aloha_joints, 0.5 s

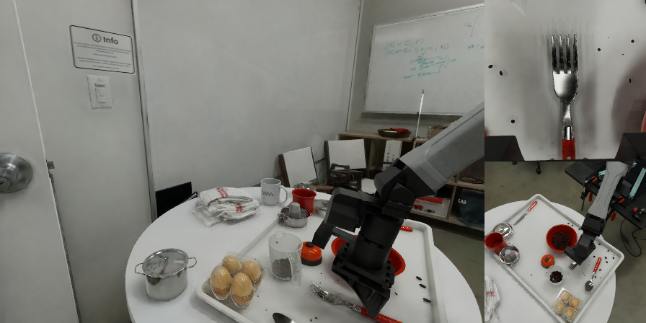R joints 21 135 87 -33 3 14, 386 148 34, 18 1 -98, 11 -99 1, 29. Camera 347 613 424, 61 -75 -25, -77 -64 1
[0.362, 2.350, 1.518, -0.573, 0.054, 0.251, 0.39]

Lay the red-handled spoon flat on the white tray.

[0.497, 2.369, 1.885, -0.904, 0.035, 0.141, 0.40]
